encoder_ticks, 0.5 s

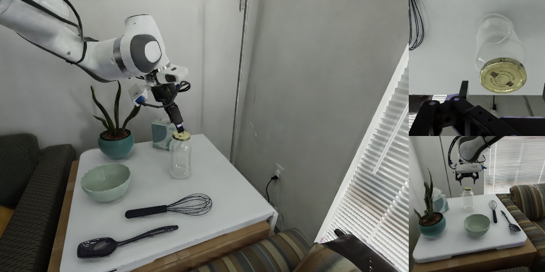R joints 4 59 5 -58 -20 128 51, 837 64 209, 25 -17 -95, 57 82 0, 88. Camera 330 -350 508, 77 46 -45, 53 -84 6
2094,2714,2110,1393,1816,3499,2625,88

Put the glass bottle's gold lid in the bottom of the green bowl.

2094,2808,2105,1494,1816,3501,2616,88
